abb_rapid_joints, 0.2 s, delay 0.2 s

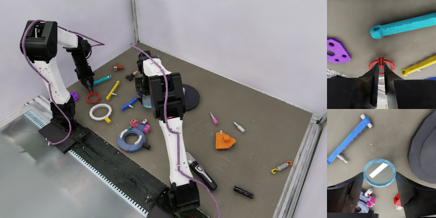R joints 52 136 119 -53 2 5, 314 99 53, 21 26 -94, 72 -69 -3, 69. L joints 32 93 54 -49 1 -30, 210 410 34, 1 -1 -100, 88 -48 1, 10. Camera -230 -399 776, 54 42 -73, 60 -80 -1
T_ROB_R: MoveAbsJ [52.2,136.0,119.0,-52.6,1.9,5.2], vmax, fine, tool0;
T_ROB_R: g_MoveTo 69.3;
T_ROB_L: MoveAbsJ [31.9,93.4,53.5,-49.4,1.3,-29.7], vmax, fine, tool0;
T_ROB_L: g_MoveTo 9.9;

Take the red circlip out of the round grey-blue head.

T_ROB_R: MoveAbsJ [54.4,141.2,126.1,-53.9,4.5,6.3], vmax, fine, tool0;
T_ROB_R: g_MoveTo 28.3;
T_ROB_L: g_MoveTo 0.0;
